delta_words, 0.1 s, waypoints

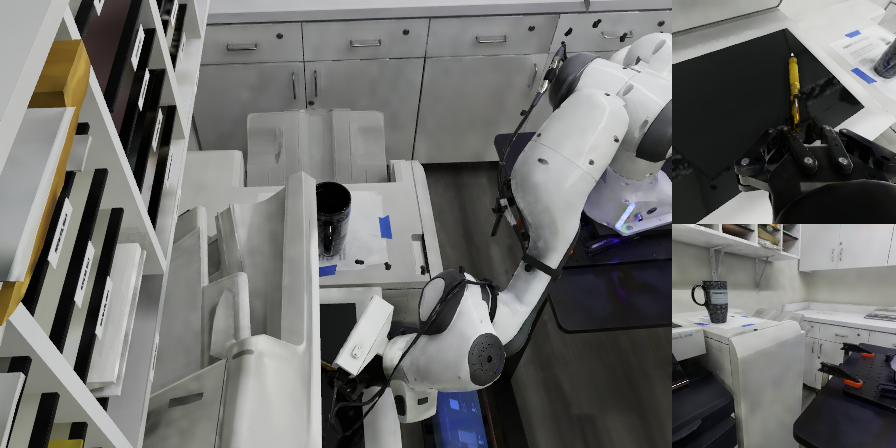R 12 1038 493, -57 75 32, 48 -1 88, 43. Camera 1055, 0 78 62, 100 0 0

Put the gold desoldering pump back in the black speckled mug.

R left 3 down 3 near 4 tipaway 0 open 1
